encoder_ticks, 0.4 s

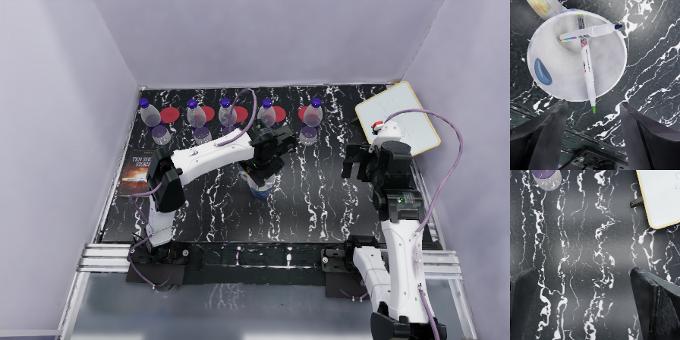R joints 1 37 51 -45 -1 1, 226 -298 248, 86 2 -51, 2 -100 0, 91. L joints -58 114 106 -78 -17 -103, 226 -27 145, 29 8 -95, 69 -71 15, 51. Camera -214 -38 958, 49 5 -87, 6 -100 -3
2060,2473,2624,1539,2038,2064,91,1390,3343,3257,1155,1856,875,51

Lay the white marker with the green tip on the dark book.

2060,2473,2624,1539,2038,2064,91,1422,3312,3194,1208,1911,867,25
